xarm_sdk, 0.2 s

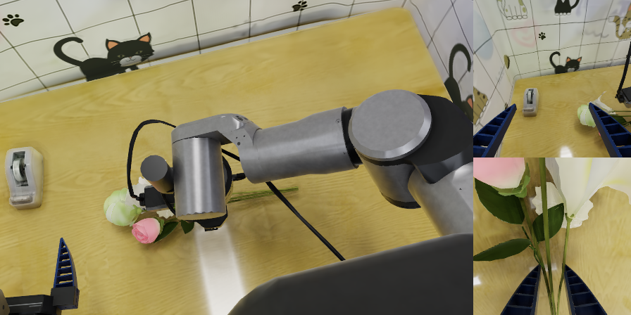R 359 19 47, 11 -1 -99, 99 -11 11, 29. L 302 302 226, 96 -15 -25, -16 -99 0, 102. Camera 123 30 928, 33 -8 -94, -24 -97 0
right.set_servo_cartesian([359.0, 18.6, 46.5, 173.8, 0.0, 83.5])
right.set_gripper_position(239)
left.set_servo_cartesian([302.1, 301.6, 226.4, 179.2, -75.3, -8.2])
left.set_gripper_position(850)

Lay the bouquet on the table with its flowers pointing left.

right.set_servo_cartesian([356.6, 22.4, 25.9, 173.8, -0.1, 83.0])
right.set_gripper_position(0)
left.set_servo_cartesian([302.0, 301.5, 226.5, 179.0, -75.3, -8.1])
